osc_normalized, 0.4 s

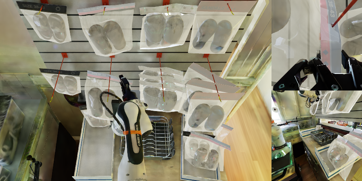R 680 98 655, 92 40 0, 0 -1 100, 40. Camera -16 2 1504, 59 2 -80, 3 -100 0

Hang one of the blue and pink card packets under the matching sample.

[0.072, 0.002, 0.003, -0.009, -0.003, 0.003, 1.00]
